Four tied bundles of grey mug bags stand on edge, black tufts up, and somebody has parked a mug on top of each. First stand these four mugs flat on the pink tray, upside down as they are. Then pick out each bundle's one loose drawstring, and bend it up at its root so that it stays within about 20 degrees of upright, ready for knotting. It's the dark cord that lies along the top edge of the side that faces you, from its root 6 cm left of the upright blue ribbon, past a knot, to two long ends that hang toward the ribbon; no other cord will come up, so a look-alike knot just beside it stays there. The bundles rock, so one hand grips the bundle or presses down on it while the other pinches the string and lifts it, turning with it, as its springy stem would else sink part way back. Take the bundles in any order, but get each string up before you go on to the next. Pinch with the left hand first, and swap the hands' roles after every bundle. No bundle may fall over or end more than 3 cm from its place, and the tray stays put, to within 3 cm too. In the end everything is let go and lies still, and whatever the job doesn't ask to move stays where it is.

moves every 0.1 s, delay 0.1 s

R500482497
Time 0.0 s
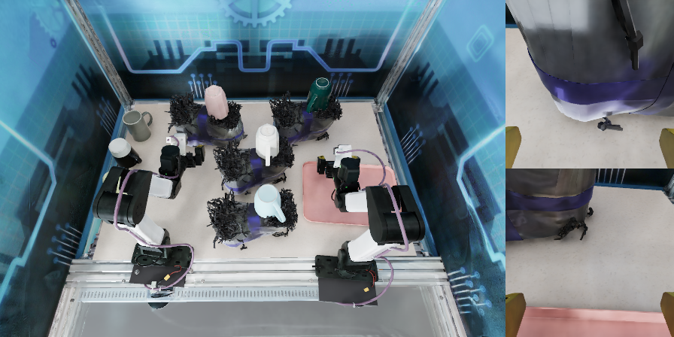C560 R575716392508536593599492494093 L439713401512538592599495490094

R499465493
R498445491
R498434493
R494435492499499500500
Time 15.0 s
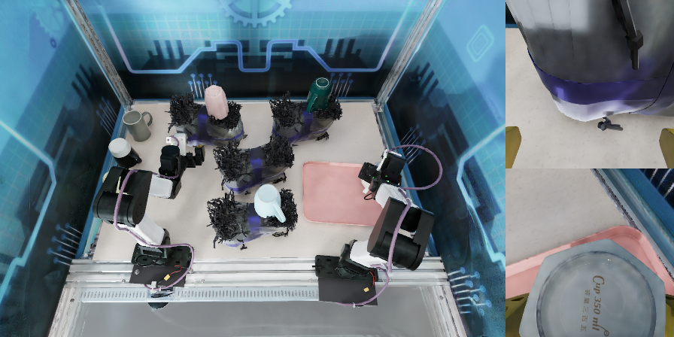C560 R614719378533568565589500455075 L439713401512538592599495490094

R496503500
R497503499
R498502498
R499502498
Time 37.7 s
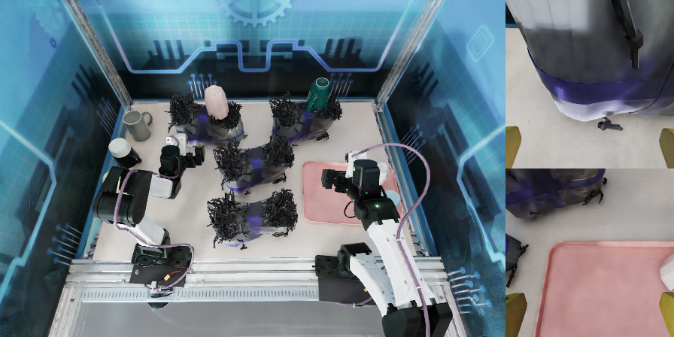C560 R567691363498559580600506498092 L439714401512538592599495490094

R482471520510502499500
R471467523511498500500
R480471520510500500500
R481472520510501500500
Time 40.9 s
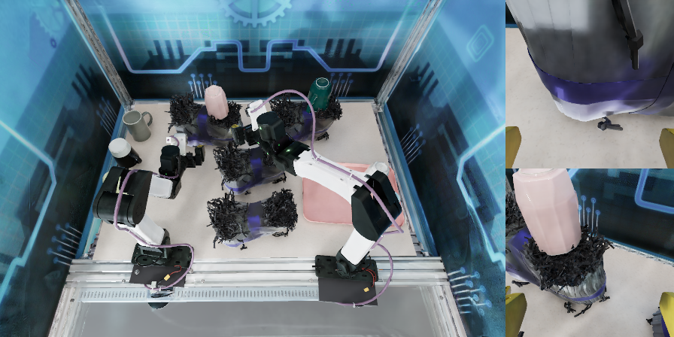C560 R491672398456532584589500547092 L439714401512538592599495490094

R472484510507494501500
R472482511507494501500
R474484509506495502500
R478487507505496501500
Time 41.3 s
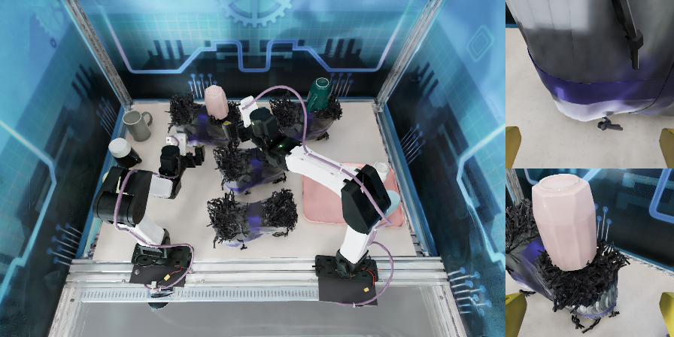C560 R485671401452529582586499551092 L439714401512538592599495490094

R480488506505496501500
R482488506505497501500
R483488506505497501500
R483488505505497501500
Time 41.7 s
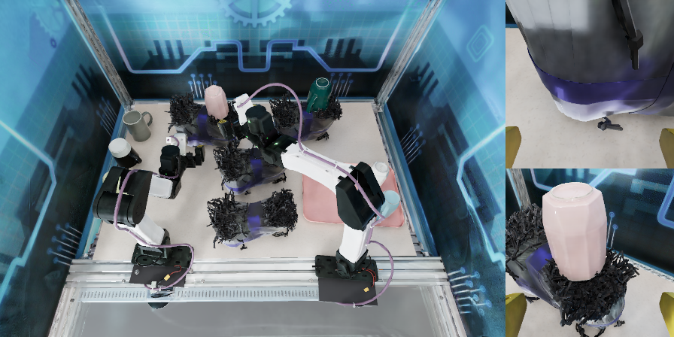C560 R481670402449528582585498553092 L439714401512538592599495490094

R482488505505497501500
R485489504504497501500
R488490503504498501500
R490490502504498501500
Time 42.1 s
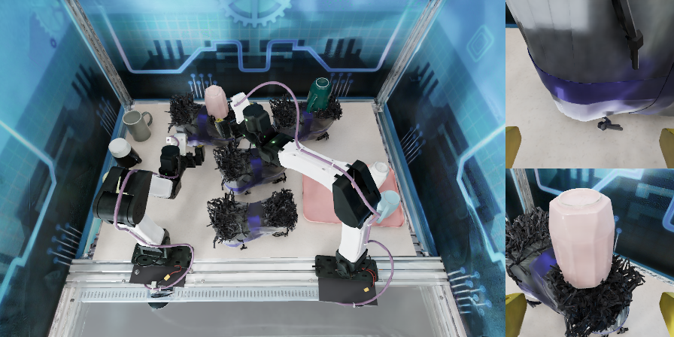C560 R478670403448527581583497555092 L439714401512538592599495490094

R491490502504499501500
R491491502503499501500
R492490502503499502500
R493492502503499501500
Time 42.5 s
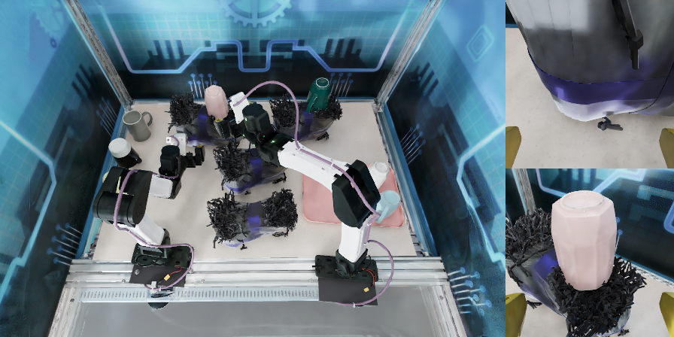C560 R478669403447526581583497555092 L439714401512538592599495490094

R496495501
R498498501
hold
hold
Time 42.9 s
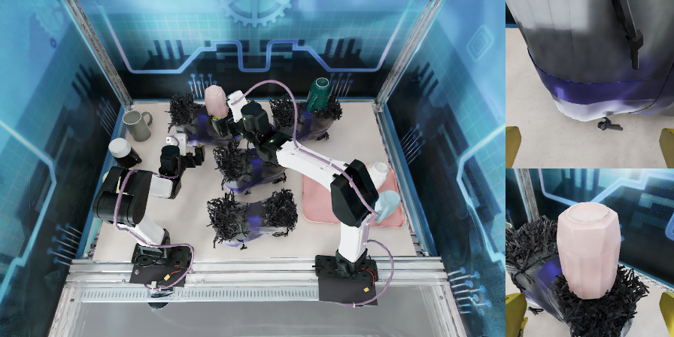C560 R476668403446524581583496556092 L439714401512538592599495490094

hold
R491502512
R481505523
R480507524
R482515525
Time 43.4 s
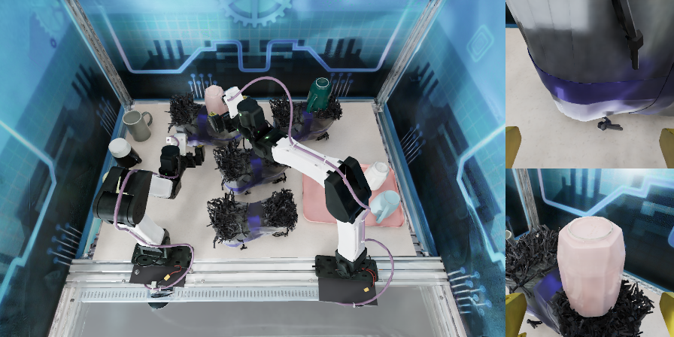C560 R472666408446521581583497556092 L439714401512538592599495490094

R483517527497500498500
R484516528497500498500
R486520525496499497500
R493521519495500496500
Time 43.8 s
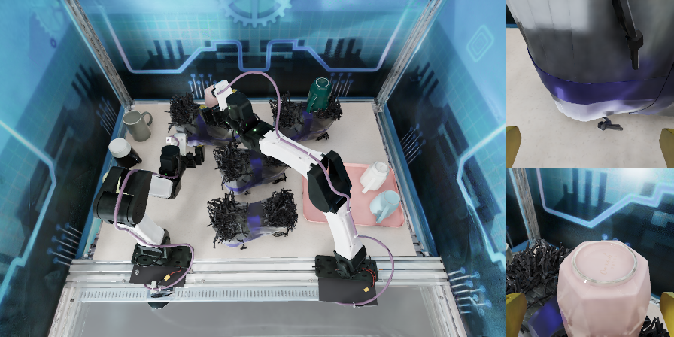C560 R463668416445519581582497557092 L439714401512538592599495490094

R497520517495500496500
R501520510495500495500
R504519506495500495500
R506518503495500495493
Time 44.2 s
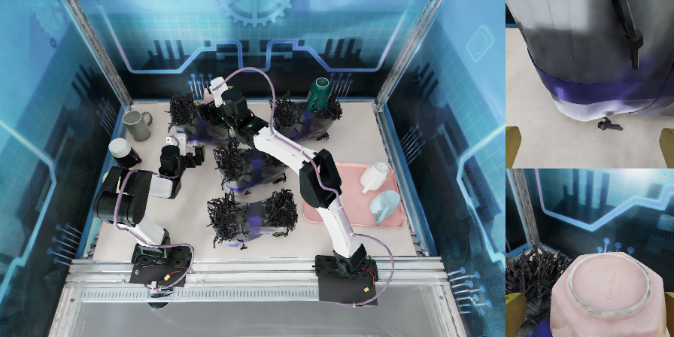C560 R460669421445518581582497557092 L439714401512538592599495490094

R506517502495500496493
R506517502495500496486
R505517501495500496486
R503517500495500496486
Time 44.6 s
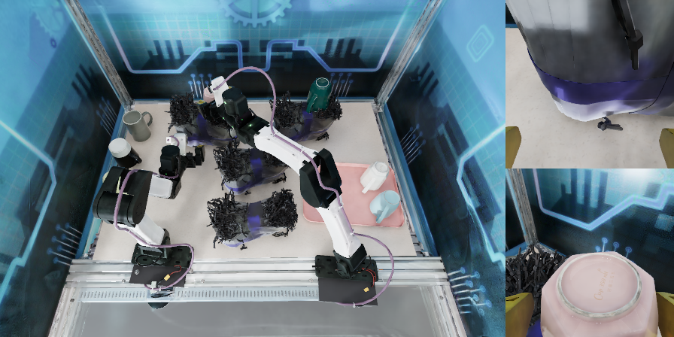C560 R461669422445519581583497556078 L439714401512538592599495490094

R501516498495500497486
R500515498495500497486
R500514498496500497493
R500514499496500497493
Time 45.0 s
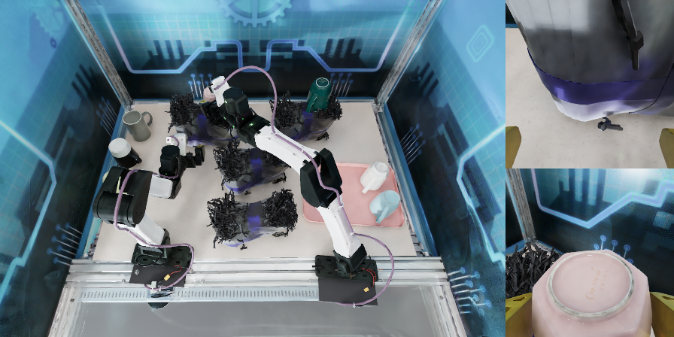C560 R462669422445520581583496556073 L439714401512538592599495490094

R501507499497500498493
R501501499
R500495499499500500490
R500490500
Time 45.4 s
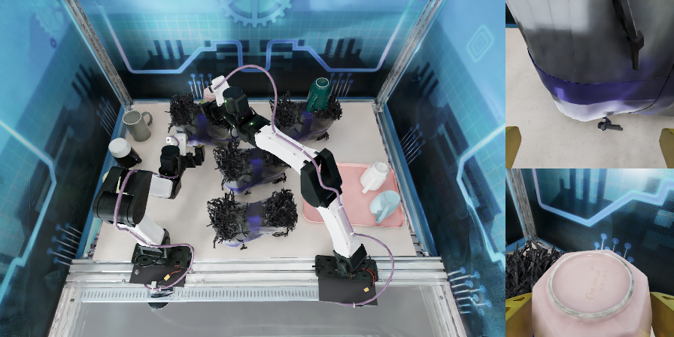C560 R462669422445522581582496557073 L439714401512538592599495490094

R500479501503501503490
R500469501506501506490
R500459501509501508490
R501448501512501511490
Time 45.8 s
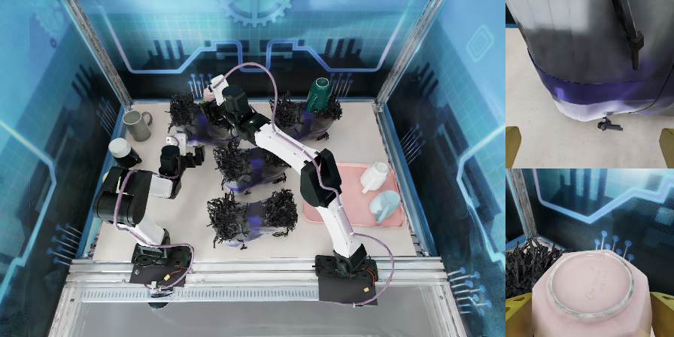C560 R462669421445524580582496557073 L439714401512538592599495490094

R501448501512501511490
R501449502511501511490
R501449501511501511490
R501449501511501511490
R501450501512501511490
R501450501512501511490
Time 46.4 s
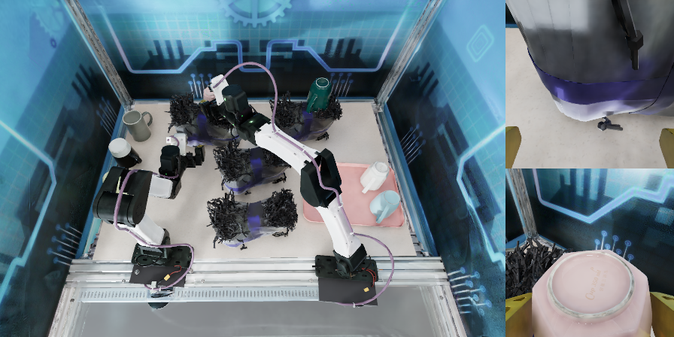C560 R462669421445524580582496557073 L439714401512538592599495490094

R501451501511501511490
R501452501511501510490
R501453501511501510490
R501457501510501509490
R501463501509501508490
R501467501508500507490
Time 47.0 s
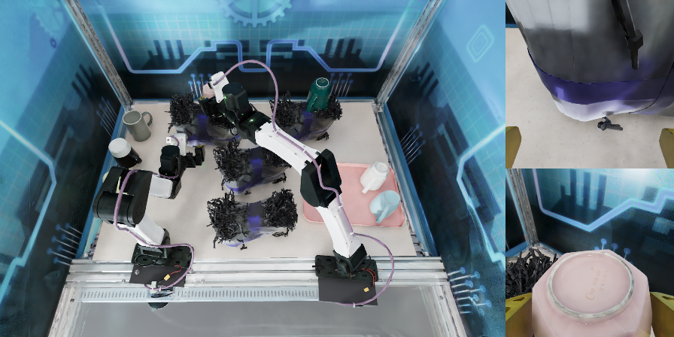C560 R461665422445520581582497557073 L439714401512538592599495490094

R502472500507500506490
R502478499505500505490
R502483498504500503490
R502488498
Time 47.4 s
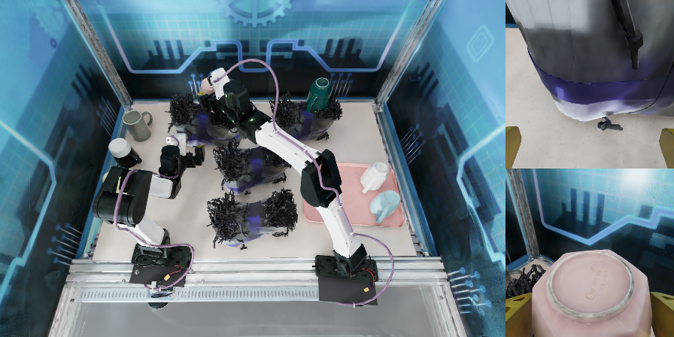C560 R461660422444514582582498557073 L439714401512538592599495490094

R502494498
hold
R500506500
R500509501
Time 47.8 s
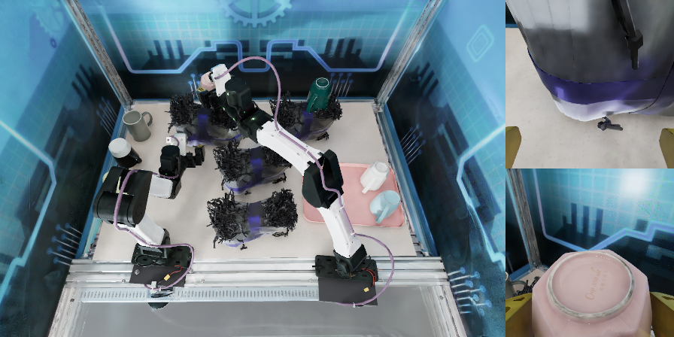C560 R462655422444509582582499557073 L439714401512538592599495490094

R499511501
R499510500
R499510500
R499510501
R500510501
R515510500497504498490
R530511498496508499490
R541506498496512500490
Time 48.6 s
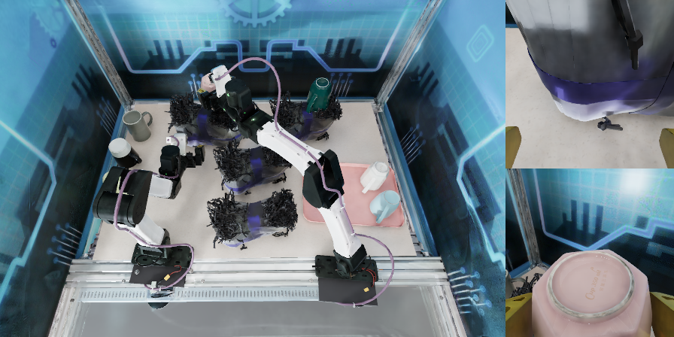C560 R463658421444512582582498557073 L439714401512538592599495490094

R550490500499515503490
R555478503502517505490
R557475502503518506490
R544478503503515506490
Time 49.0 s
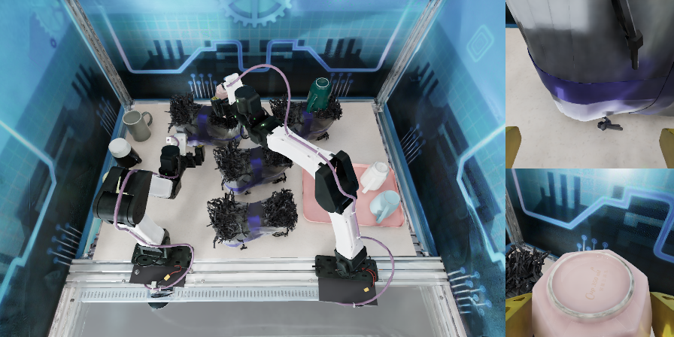C560 R475662419454519586588497548073 L439714401512538592599495490094

R542484502502515505490
R543491500500515504490
R550496498499516503490
R543495500499514503490
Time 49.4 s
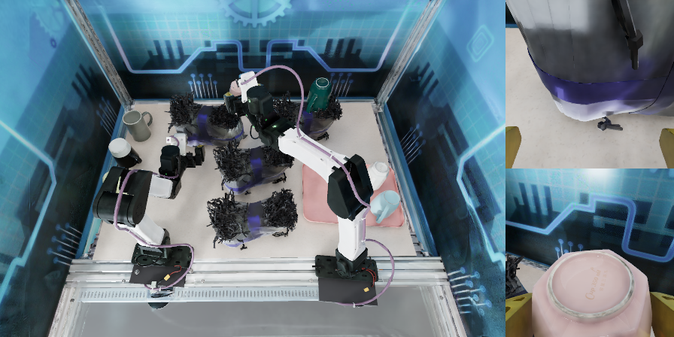C560 R489659418465518592593499536073 L439714401512538592599495490094

R544492499500515503490
R545492497499515503490
R550496494498516502490
R542497496498514502490
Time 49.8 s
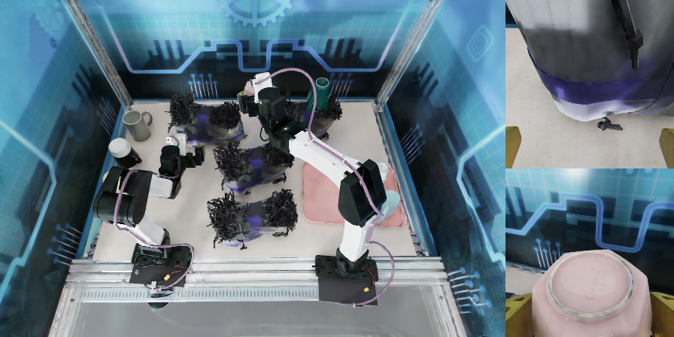C560 R499657417474518595596501526073 L439714401512538592599495490094

R544499495498515501490
R545502492497515500490
R550506489495516499490
R542506492496514499490
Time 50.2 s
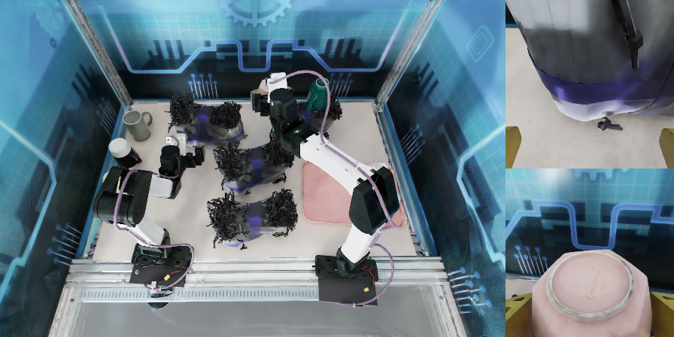C560 R511653414484517597599503516073 L439714401512538592599495490094

R543505490496515500490
R544508487496515499490
R548512483495516499490
R541511488495514498490
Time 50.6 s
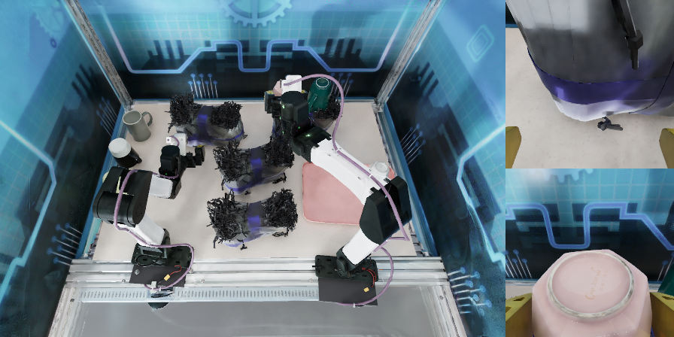C560 R522652411495517598600504505073 L439714401512538592599495490094

R541514487495514499490
R541518485495515499490
R546524481494516498490
R539521486495514498490
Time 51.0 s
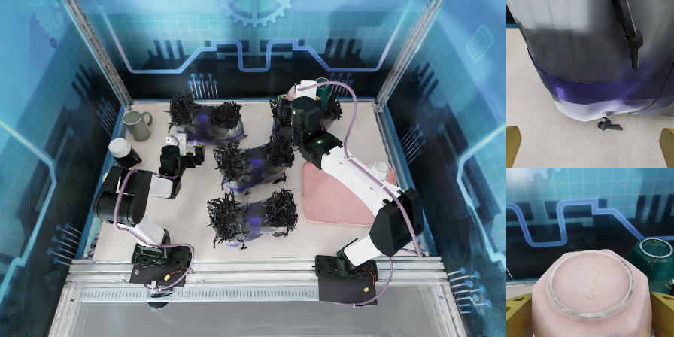C560 R533653406505518598600504494073 L439714401512538592599495490094

R539522486496514498490
R538525484496514498490
R542529480496516498490
R534522486497514499490
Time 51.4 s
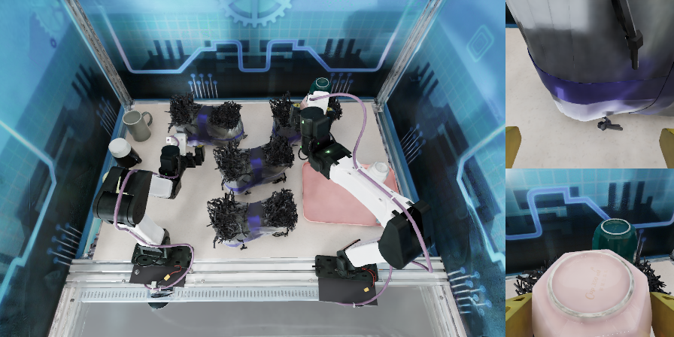C560 R544658400515521597599503484073 L439714401512538592599495490094

R534521486499514499490
R534524484499514500490
R539531480499515499490
R532524485499513499490
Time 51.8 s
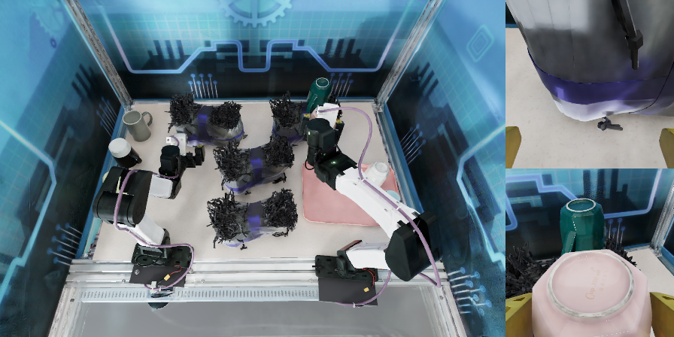C560 R553664395523522595597502476073 L439714401512538592599495490094

R531522486500513499490
R531523485501513500490
R535529481500515500490
R530524485499513499490
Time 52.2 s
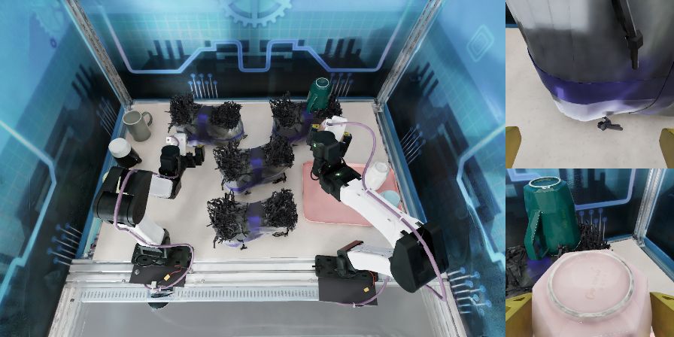C560 R561671389531522593595502468073 L439714401512538592599495490094

R528526487499513499490
R527530487500512499490
R530538484500513499490
R525532487499511499490
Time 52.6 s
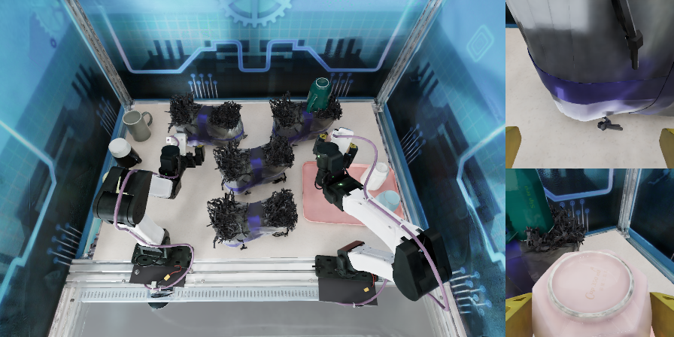C560 R568679385538522590592502461073 L439714401512538592599495490094

R521531491500510499490
R517532493502509500490
R517537493501509500490
R515545495499508499490
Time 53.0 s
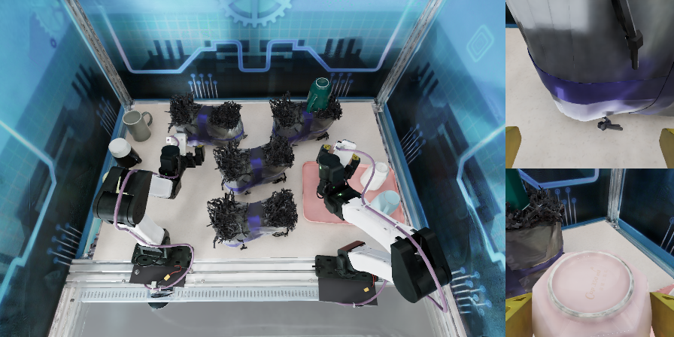C560 R572689381542522588590502456073 L439714401512538592599495490094

R511548499499507499490
R509548500499506499490
R508542500500506499490
R508528500502506500490
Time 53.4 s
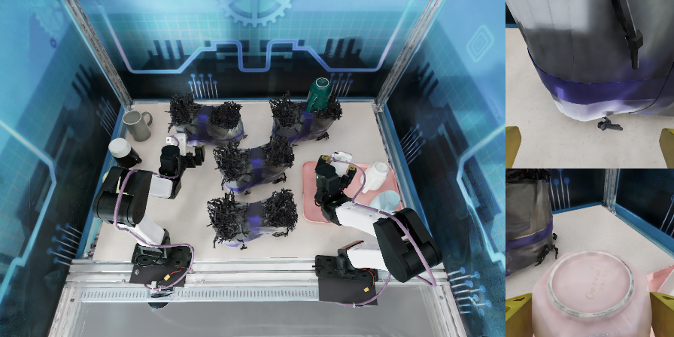C560 R574704380544524587589500455073 L439714401512538592599495490094

R508522500503506500490
R509520499502506500490
R509522497500506499490
R510522495498506498490
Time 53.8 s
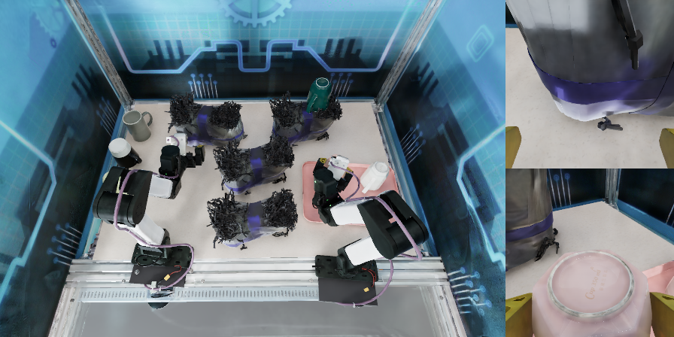C560 R573709381544521587589503455073 L439714401512538592599495490094

R510520495498506498490
R510521495497506498490
R510522494496505497490
R510524493496505497490
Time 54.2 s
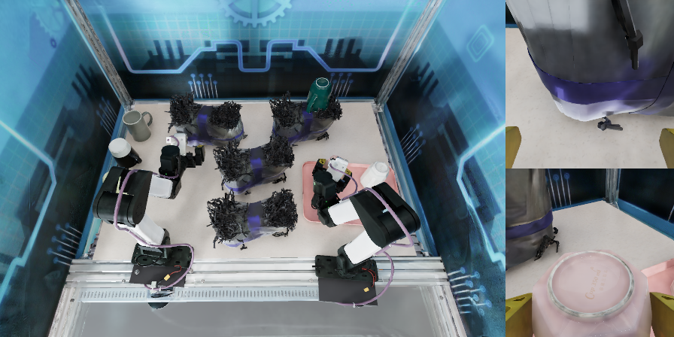C560 R573711382544520588589505455073 L439714401512538592599495490094

R511524493495505497490
R510521493495505497490
R510517493495505497490
R510516493495505497490
